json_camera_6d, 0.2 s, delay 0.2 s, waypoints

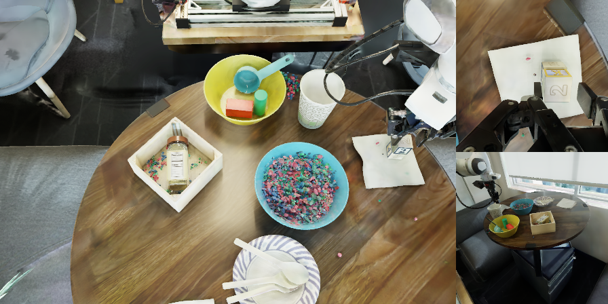R 353 -24 749, 0 44 90, 100 6 -4, 44. Camera 728, 0 -45 -89
{"arm": {"position": [0.353, -0.024, 0.749], "rotation": [0.073, -0.894, 0.443, 0.997, 0.064, -0.036], "gripper": 0.044}}

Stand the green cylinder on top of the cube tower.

{"arm": {"position": [0.288, -0.081, 0.694], "rotation": [-0.094, -0.894, 0.438, 0.996, -0.085, 0.041], "gripper": 0.044}}
